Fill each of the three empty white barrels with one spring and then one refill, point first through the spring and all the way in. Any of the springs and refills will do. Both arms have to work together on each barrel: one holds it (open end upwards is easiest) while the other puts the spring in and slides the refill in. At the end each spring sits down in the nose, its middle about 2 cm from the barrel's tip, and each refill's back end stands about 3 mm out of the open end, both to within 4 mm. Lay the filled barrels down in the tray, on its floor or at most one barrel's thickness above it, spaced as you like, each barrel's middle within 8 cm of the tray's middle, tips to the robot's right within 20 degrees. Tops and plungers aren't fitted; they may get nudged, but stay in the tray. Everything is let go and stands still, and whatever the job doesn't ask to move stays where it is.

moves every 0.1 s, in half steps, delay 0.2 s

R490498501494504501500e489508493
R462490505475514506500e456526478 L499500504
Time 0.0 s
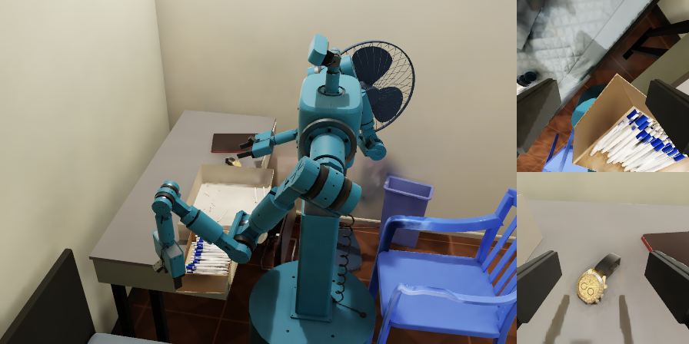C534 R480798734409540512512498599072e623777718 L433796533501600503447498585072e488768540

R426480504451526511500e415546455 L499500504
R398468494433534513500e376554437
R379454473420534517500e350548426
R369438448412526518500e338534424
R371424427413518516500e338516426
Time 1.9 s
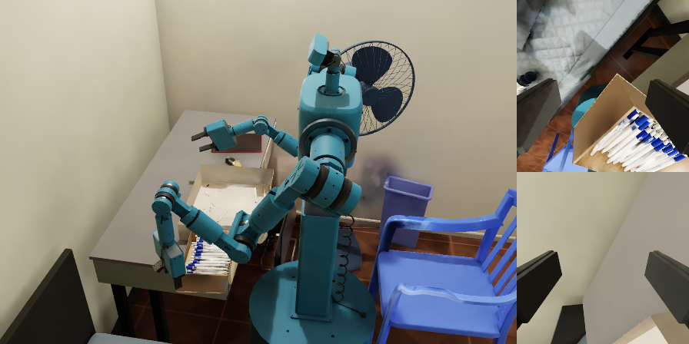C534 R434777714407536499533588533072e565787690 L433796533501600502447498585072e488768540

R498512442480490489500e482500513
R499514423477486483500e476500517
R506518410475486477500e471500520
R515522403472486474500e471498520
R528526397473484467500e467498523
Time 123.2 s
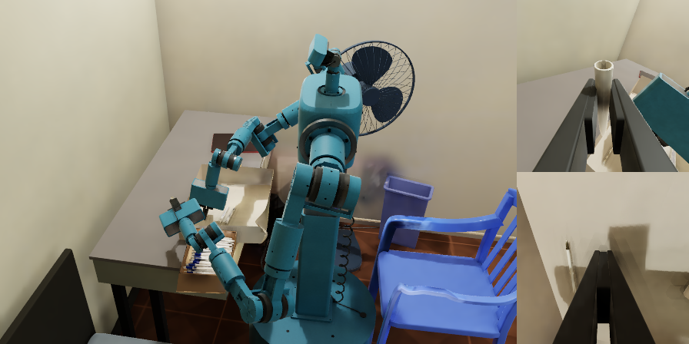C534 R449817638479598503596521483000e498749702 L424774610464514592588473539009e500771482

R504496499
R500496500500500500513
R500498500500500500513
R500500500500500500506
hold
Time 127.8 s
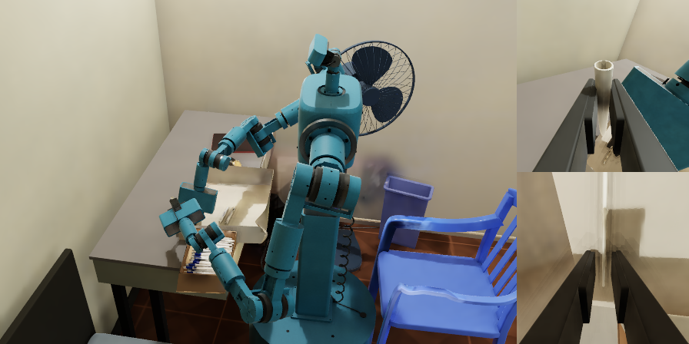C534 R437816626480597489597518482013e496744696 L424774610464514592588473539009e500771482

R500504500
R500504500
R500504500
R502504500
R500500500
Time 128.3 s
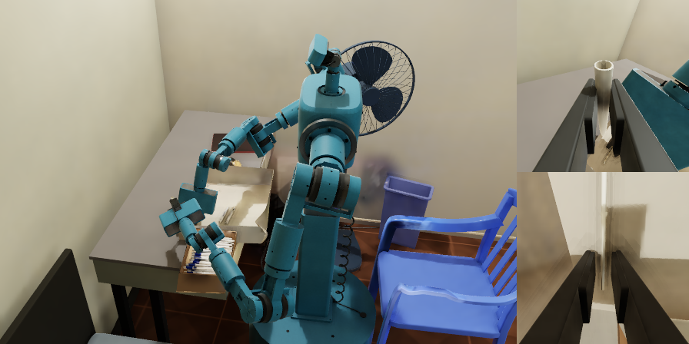C534 R437817626480597489597518482013e496745695 L424774610464514592588473539009e500771482

R500500500
R502500500
R502498500
hold
R500500500500500500495
R500502500500500500495
R500500502500500500495
R500500500500500500495
hold
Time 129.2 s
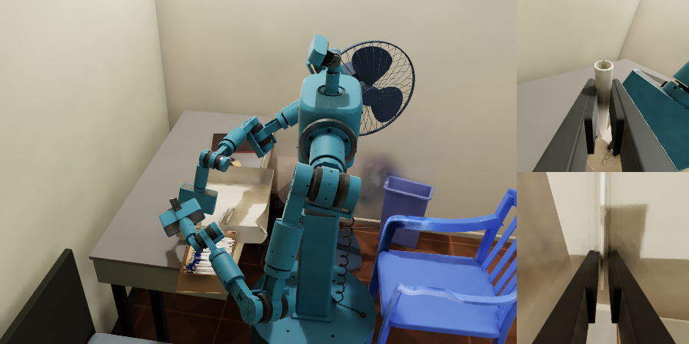C534 R438817626480597489597518482006e496745695 L424774610464514592588473539009e500771482

hold
hold
R514500502
R531502504
R543502506
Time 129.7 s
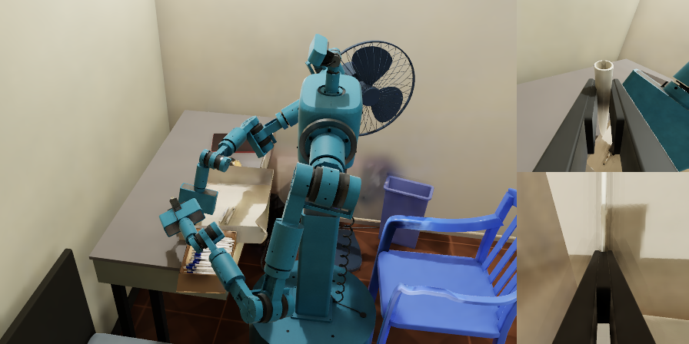C534 R438817625480597489597518482000e497745696 L424774610464514592588473539009e500771482

R551502507
R545502506
R537502505
R519498503
R504494499
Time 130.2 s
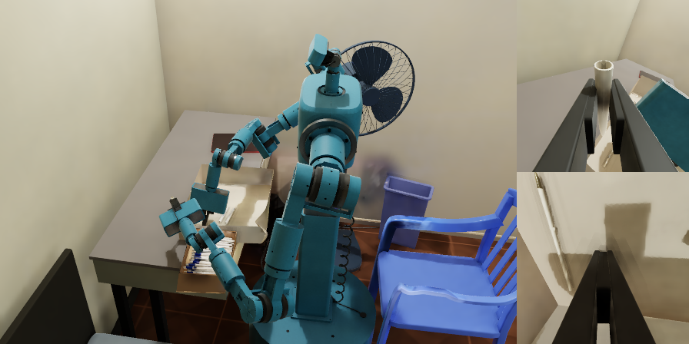C534 R449817626480597488597518482000e499750701 L424774610464514592588473539009e500771482

R500496500500500500513
R500500500500500500513
R500500500500500500506
hold
hold
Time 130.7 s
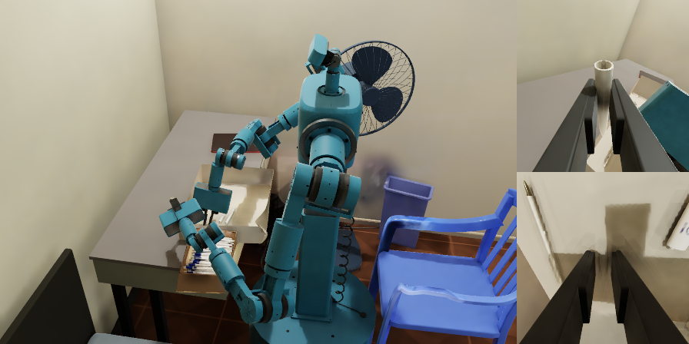C534 R451817627480597488597518483013e500752703 L424774610464514592588473539009e500771482

hold
R506488503498500498500
R513474506494500497500
R517460506479498493500
R523450505466496489500
R490486483464498487500
R460526457464500485500
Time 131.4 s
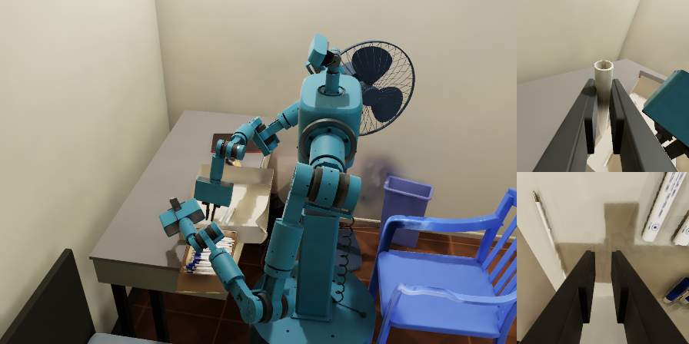C534 R455810628484596478598512482013e500752708 L424774610464514592588473539009e500771482

R469534468479502491500
R489532481494500497500
R499518490
R502504498
hold
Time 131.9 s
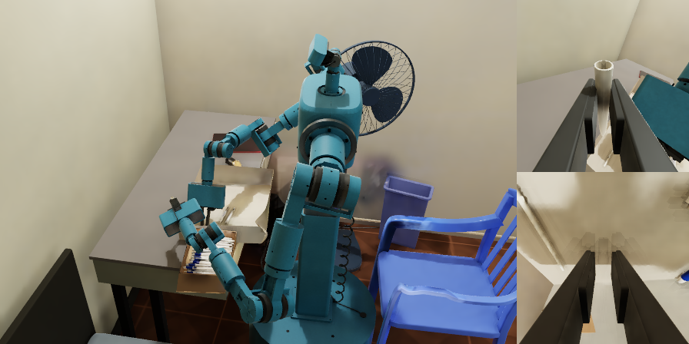C534 R449814622492590458598500482013e502755712 L424774610464514592588473539009e500771482

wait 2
R501492508506502503500
R504482516513502506500
R502466528526502511500
R496452541539502517500
R458484514534502513500
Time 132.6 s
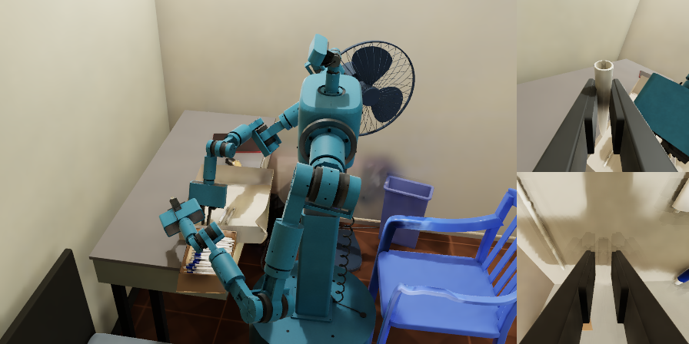C534 R450812624489593465598504481013e501754710 L424774610464514592588473539009e500771482

R419522485528504510500
R447532485515502506500
R482530488
R494518497
R500504500
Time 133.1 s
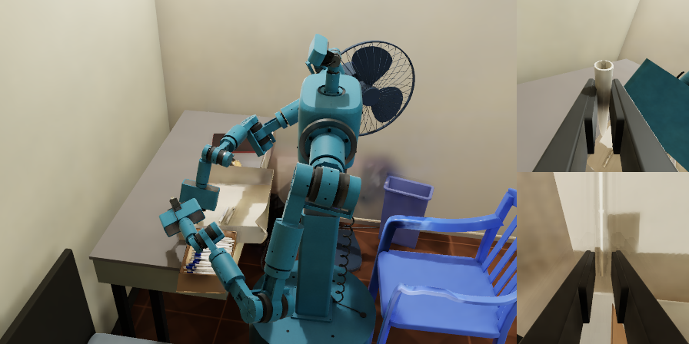C534 R439813626479597489596518481013e496744697 L424774610464514592588473539009e500771482

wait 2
R500502500
R500504500
hold
R500504500
R500504498502498500500
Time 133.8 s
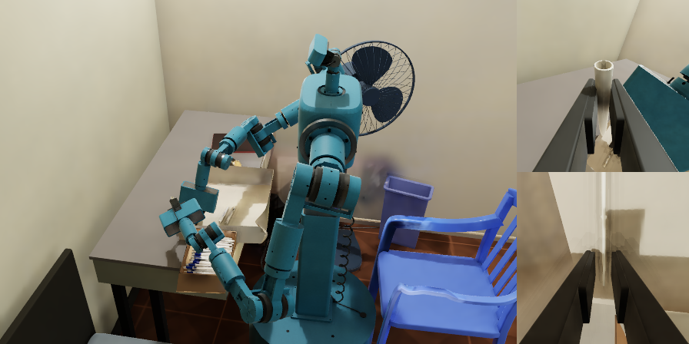C534 R439815626480597489596518481013e496745696 L424774610464514592588473539009e500771482

R500504500
R500502500
R500504500
hold
R500504500
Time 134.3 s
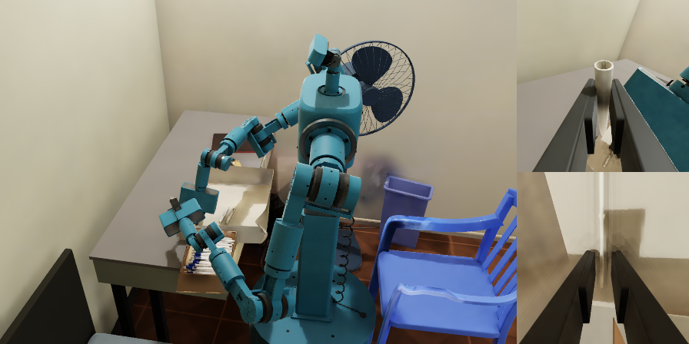C534 R439816626480597490597518482013e496745696 L424774610464514592588473539009e500771482

R500504500
R500504500
R500504500
R500504500
R500504500
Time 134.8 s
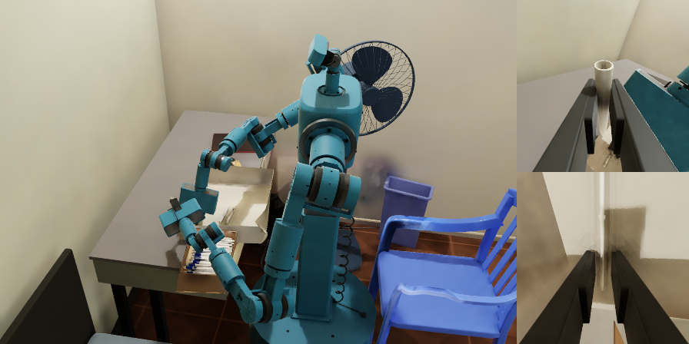C534 R439816626480597489597518482013e497745695 L424774610464514592588473539009e500771482

R500504500e495494507
R500500500
R500500500
hold
R502500500
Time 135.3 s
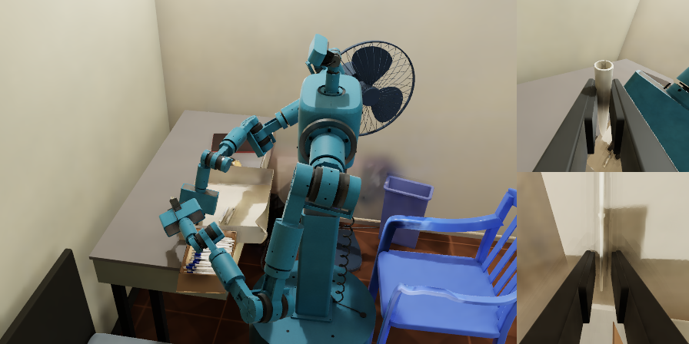C534 R439817625480597490597518483013e496744696 L424774610464514592588473539009e500771482

R502498502
hold
R500500500500500500495
R500502500500500500495
R500502500500500500495
R500500500500500500495
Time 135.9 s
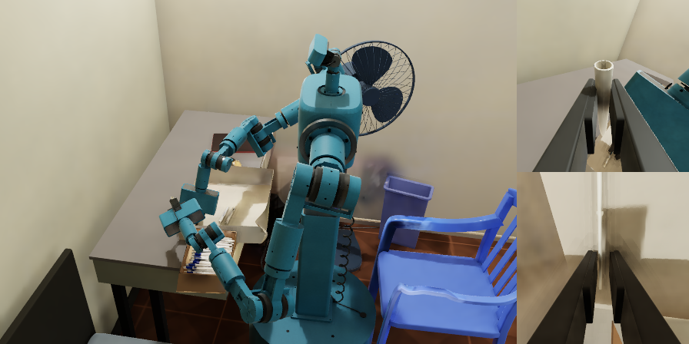C534 R439817625480597489597518483009e496744696 L424774610464514592588473539009e500771482

hold
hold
hold
R514502502
R529502504
R541502506
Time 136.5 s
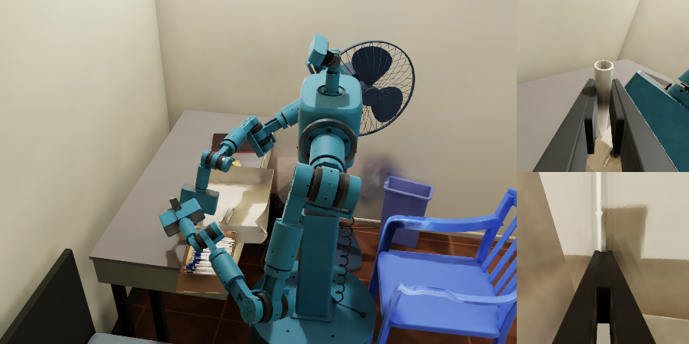C534 R439817625480597489597518483000e496745696 L424774610464514592588473539009e500771482

R552502509
R548502507
R537502505
R519498503
R506494499
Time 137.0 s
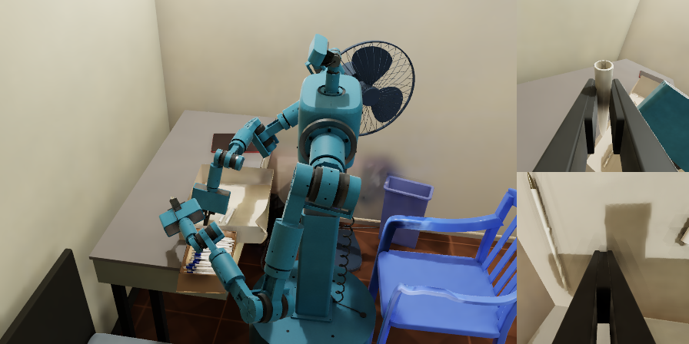C534 R450817626479597489597518483000e499750702 L424774610464514592588473539009e500771482

R500496500500500500513
R500500500500500500513
R500500500500500500506
hold
hold
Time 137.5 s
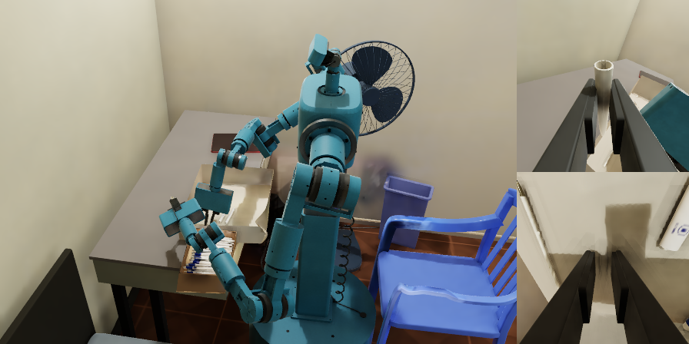C534 R452817627480597489597518483013e499751703 L424774610464514592588473539009e500771482

hold
R500484498498500498500
R499468496496498499500
R494444489481496493500
R494426483468496488500
R490482483462498487500
R491548481460498485500
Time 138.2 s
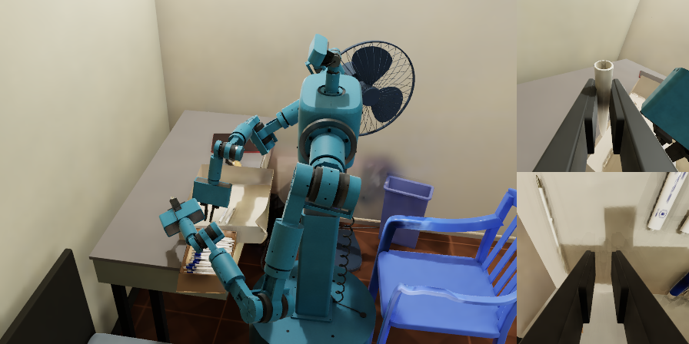C534 R452808625485597479598512483013e498750706 L424774610464514592588473539009e500771482

R496554486478500489500
R501540490495502495500
R501520492
R502506498
hold
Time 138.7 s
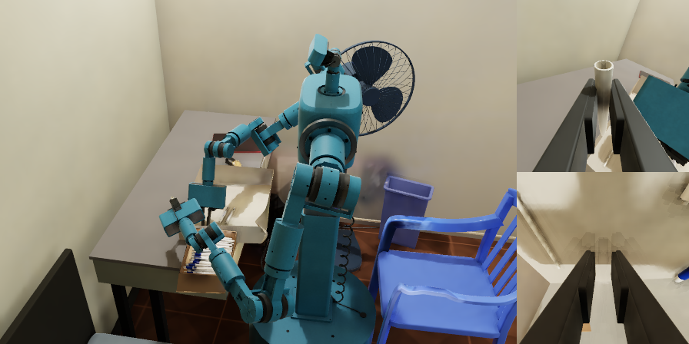C534 R450814621493590458598500482013e501754712 L424774610464514592588473539009e500771482

hold
R501490508506500503500
R502482516511500507500
R494466531526504512500
R488454544539506517500
R449484513534504513500
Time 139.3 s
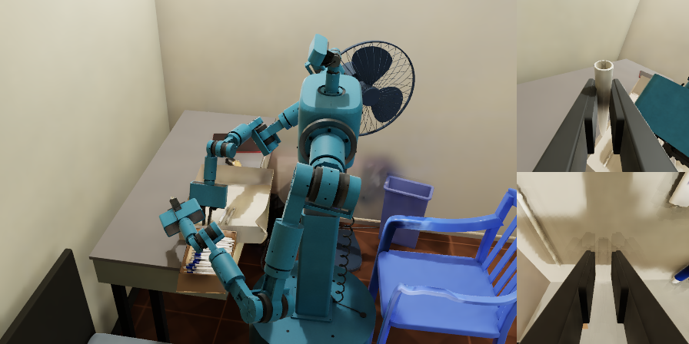C534 R451812623489593465598505482013e500753710 L424774610464514592588473539009e500771482

R415522488527504508500
R443530486515502506500
R478530489
R494518497
hold
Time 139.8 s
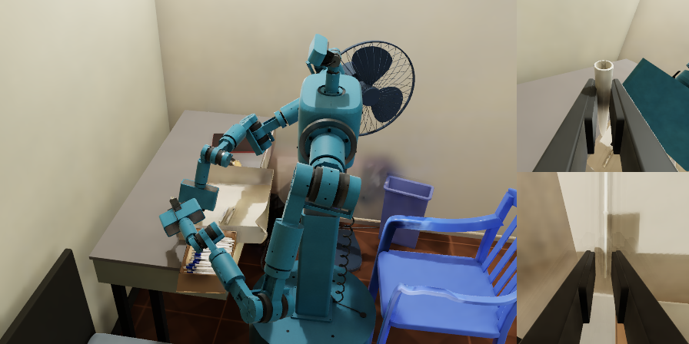C534 R438813626479597489596518481013e495743697 L424774610464514592588473539009e500771482

hold
hold
R505502505
R508502513
R504508514
R501512510500498500500
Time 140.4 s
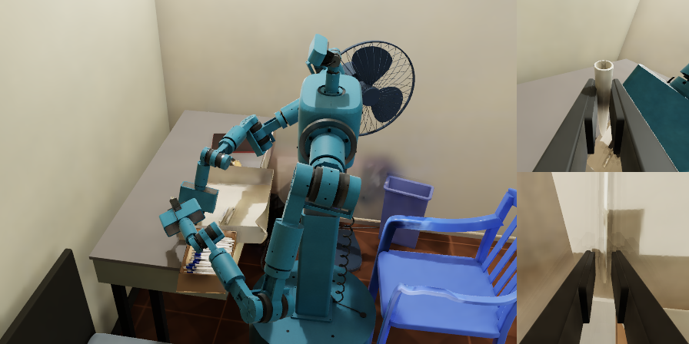C534 R438814626479597488597518481013e495744697 L424774610464514592588473539009e500771482

R501506504
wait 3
R500502500
R500504500
R500504502
R502504500
